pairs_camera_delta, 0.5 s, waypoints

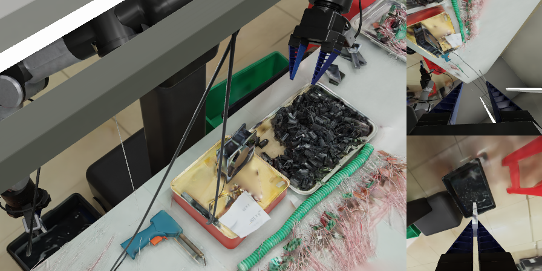R -504 245 1530, 5 59 81, -92 34 -19, 10. L 214 -122 1077, -28 96 9, 61 25 -75, 58. Camera 1227, 0 -58 -82

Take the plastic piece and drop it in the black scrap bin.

R: position x=+35 y=+7 z=+79 rotation rx=+0.4 ry=-13.2 rz=-11.7 grip=-10 | L: position x=+0 y=+0 z=+0 rotation rx=-0.1 ry=+0.0 rz=-0.1 grip=+1
